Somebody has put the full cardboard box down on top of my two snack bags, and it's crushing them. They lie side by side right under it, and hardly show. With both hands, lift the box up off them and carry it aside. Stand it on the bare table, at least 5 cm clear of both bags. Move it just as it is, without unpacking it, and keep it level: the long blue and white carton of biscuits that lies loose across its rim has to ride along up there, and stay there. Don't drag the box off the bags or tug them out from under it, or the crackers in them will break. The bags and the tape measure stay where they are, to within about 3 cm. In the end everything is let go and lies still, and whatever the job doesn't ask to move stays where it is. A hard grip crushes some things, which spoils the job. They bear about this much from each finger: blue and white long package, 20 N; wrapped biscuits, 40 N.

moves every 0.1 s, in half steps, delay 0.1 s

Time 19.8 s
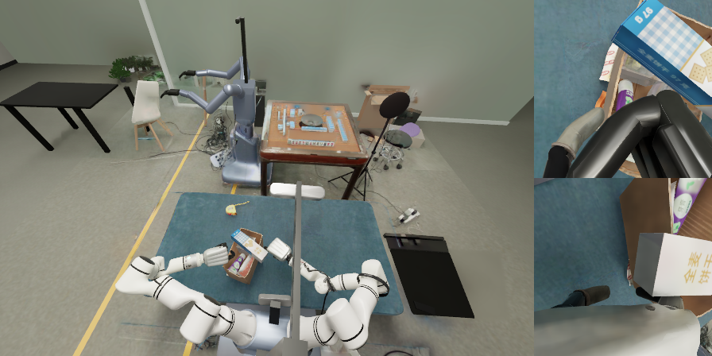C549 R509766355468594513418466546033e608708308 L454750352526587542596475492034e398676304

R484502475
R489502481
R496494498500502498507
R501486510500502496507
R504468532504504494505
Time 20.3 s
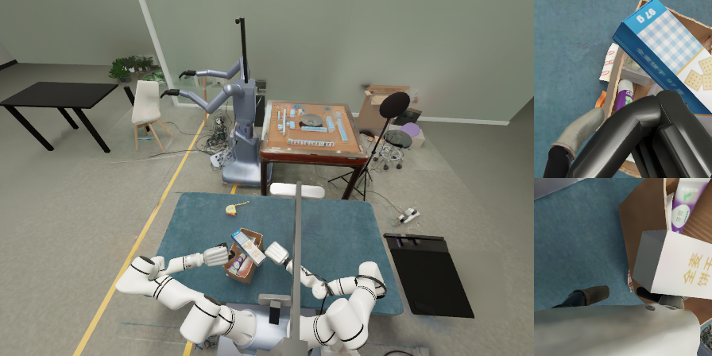C549 R507766353469594512419467549036e606709309 L454750352526587542596475492034e398676304

R507458548505504492500
R492450559507504489500
R478450566509504487500
R462456555507502489500
R457468549507504489500
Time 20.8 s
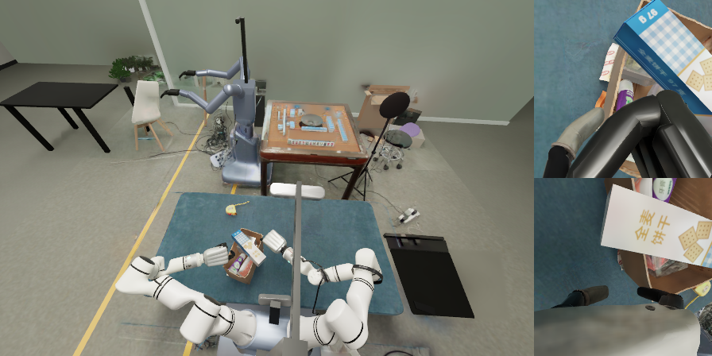C549 R505755367479596519418472550036e600699318 L454750352526587542596475492034e398676304

R462480535505502492500
R471486522504502496500
R487492511
R494496504
hold
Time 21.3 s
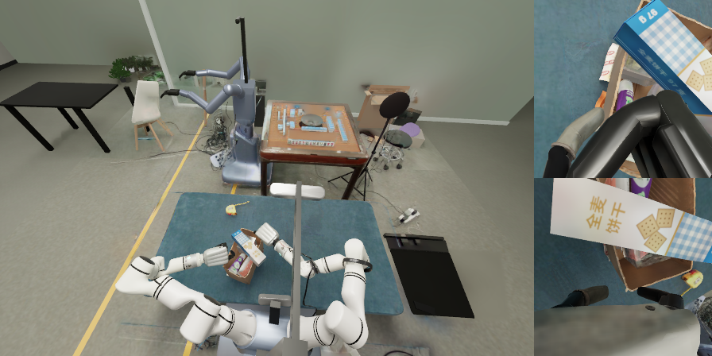C549 R499752372483596522418474551036e593695324 L454750352526587542596475492034e398677305

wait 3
R511504489498498500500 L500512498
R523508478496496502500 L500526498500500498500
R545518457494494504500 L500546498500500494500
R562524442492492507500 L500556498499500492500
R576532433491492509500 L504556496
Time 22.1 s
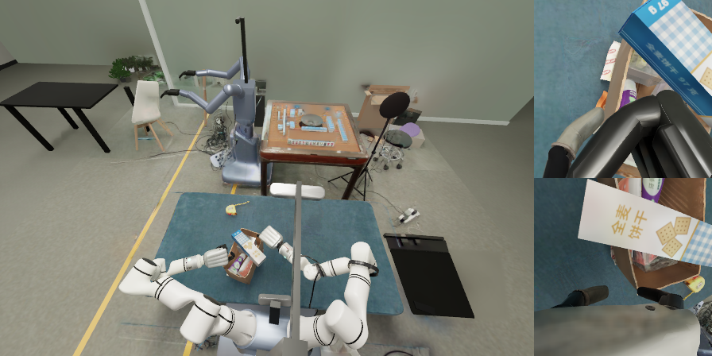C549 R506754364478596518417472548037e602696317 L453758352528586542596472492034e397685305

R582532430491492509500 L506552496
R569536419490492507500 L504544498
R554538414490492507500 L504536498
R516534413492492507500 L504526498
R489532421496494502500 L502520498
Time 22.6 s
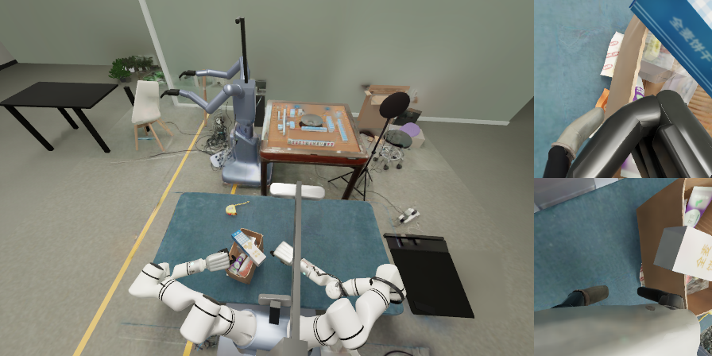C549 R520762345470595509415469544037e617701300 L454768352529586542596471492034e398696306

R462520438496496504500 L502512498500500500463
R455516459 L502506496500500500463
R463508486 L502504496500500500492
R470504504
R481500515
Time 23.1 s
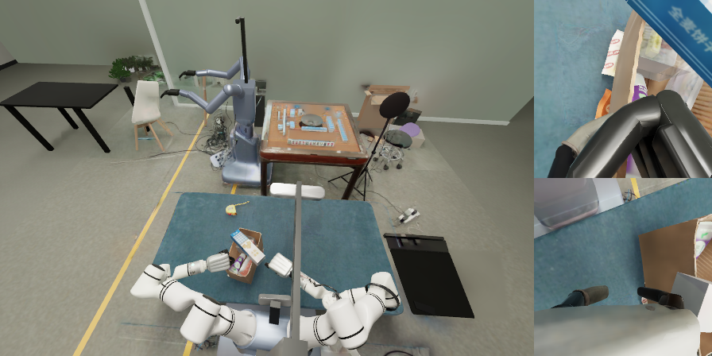C549 R511766337468595507415469543037e615710298 L454769352529586543596472492005e399698306

R485498513
R489498513
R487500513
R487500513
R487500513
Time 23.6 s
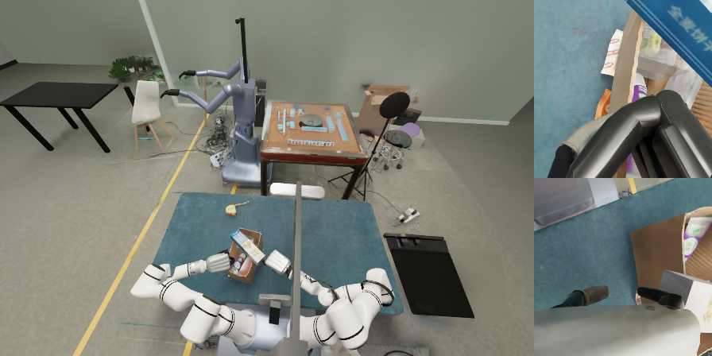C549 R507766340468595507415468543037e612711301 L454769352529586543596472492005e399698306

R489500513
R491500509
R506492502500502498500
R520486495
R538472499502504496500
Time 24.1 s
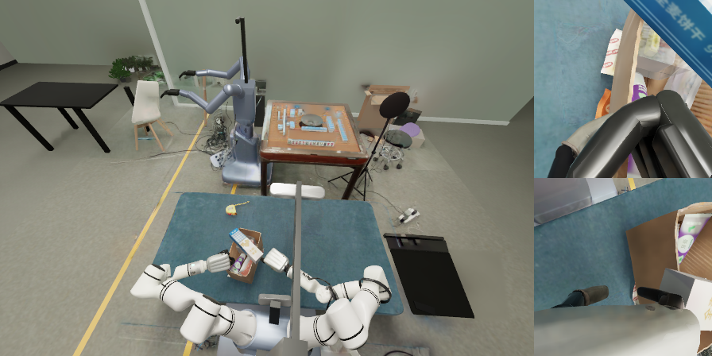C549 R507764342469595507415469543037e611708303 L454769352529586543595471492005e399698306

R553464509504504494500
R549456543505506492500
R541456573507506489500
R508460588507506491500
R484470591507506489500
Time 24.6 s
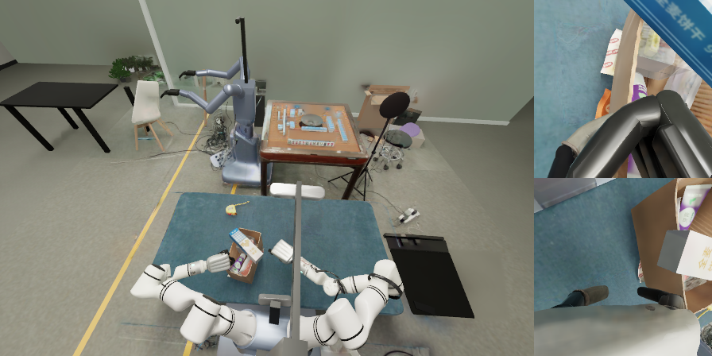C549 R517755354476596512416473547037e612696308 L454769352529586543595471492005e399698306

R449480578507506491500
R426488567507506491500
R419496547506504494500
R429496543506504496500
R450498529504502496500
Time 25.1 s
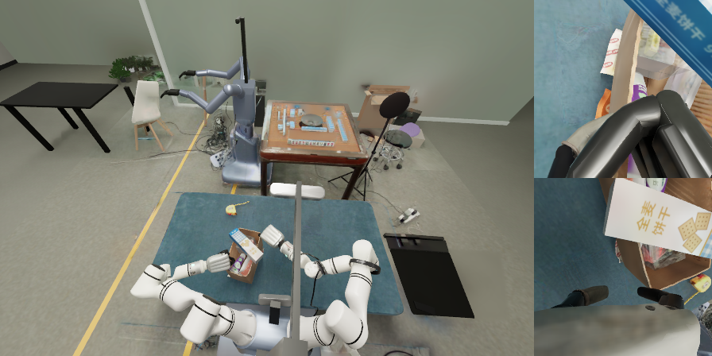C549 R502753370484597519417477550037e596691323 L454769352529586543595471492005e399698306

R465498520
R483500511
R494500504
hold
hold
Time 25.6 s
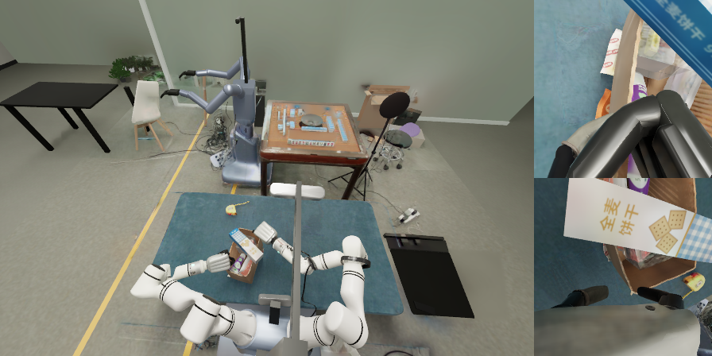C549 R497753373485597520416477550037e588691327 L454769352529586543595471492005e399698306

hold
R490508507498496494500
R481516515495492490500
R483534517495488488500
R489552515495488488500
R498556506495492492500
R502546500
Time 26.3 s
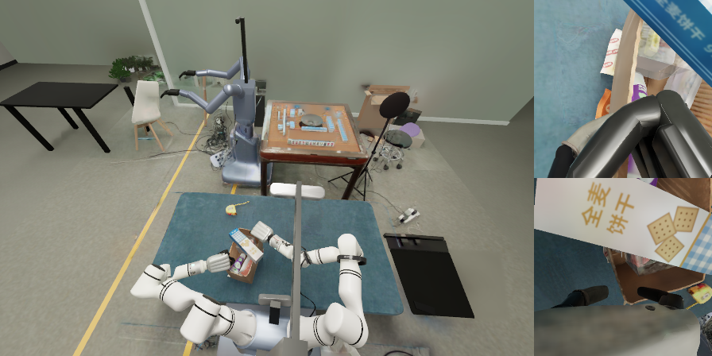C549 R494761376491599515411486544037e585691328 L454769352529586543595471492005e399698306

R506536500
R506526498
R504514500500500500461
R502508500500500500461
R502504500500502498491
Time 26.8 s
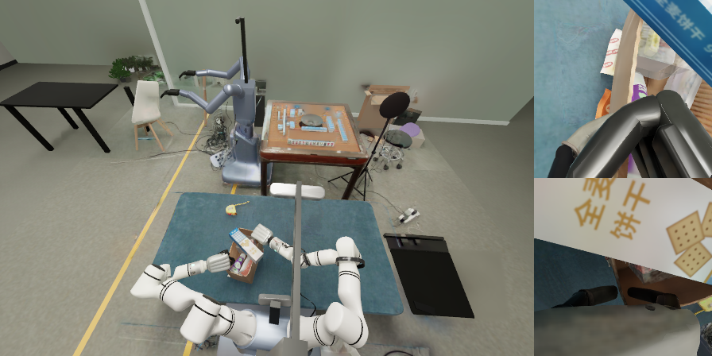C549 R494766376491599514411486543004e585695328 L454770352529586543596472492005e399698306

R502504500
R502504500
R502504500
R502504500
hold
R502502500
R502502500
R502502500
R502502500
R502502498
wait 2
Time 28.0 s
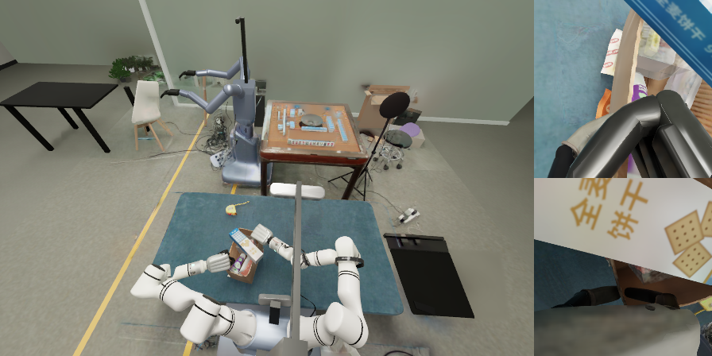C549 R494766376492599515411486544004e584695328 L454770352529586543596472492005e399698306

R502498502 L500494502
R502492504 L500490504
R502484504 L500482506
R500476506 L498476506
R500470506 L498470506
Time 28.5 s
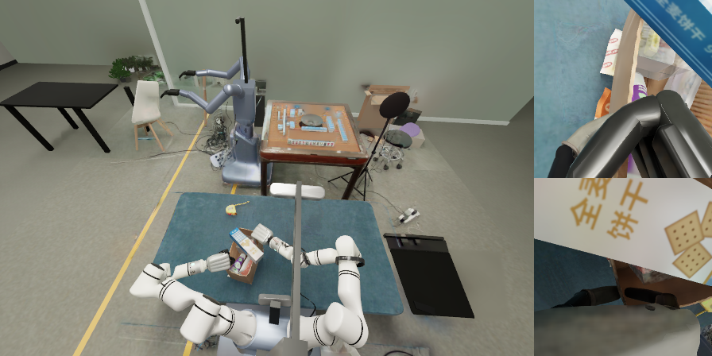C549 R495765376493599513411488544004e584692328 L454767352529586541596472492005e398695306

R501466508 L498468506
R501462508 L499466508
R501462510 L499466508
R501464510 L499468510
R501468508 L499470508
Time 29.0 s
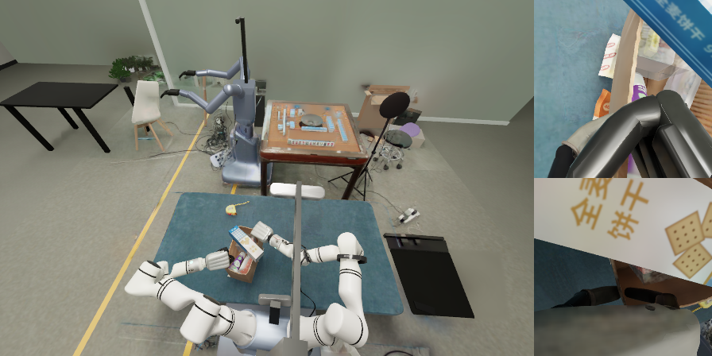C549 R495758376493599512411488544004e584687329 L455761352529586541596472492005e398689306

R501478508 L499480508
R499486508 L499488508
R501490508 L499492508
R501490508 L499494508
R501490508 L501494508
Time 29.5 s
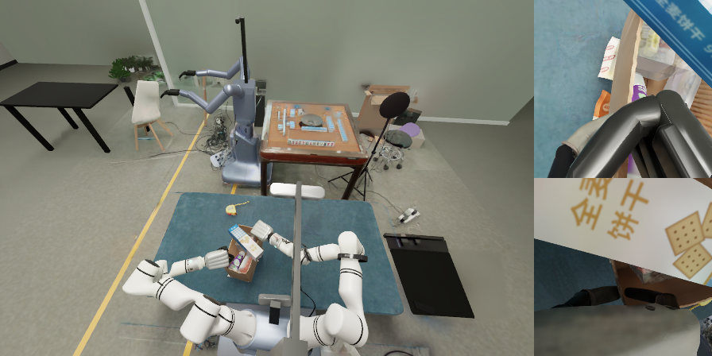C549 R495757376493599513411488544004e584684329 L454759352529586542596472492005e397687306

R501490508 L499494508
R500492506 L498496506
R500496504 L498498504
R500498504 L500498502
hold
hold
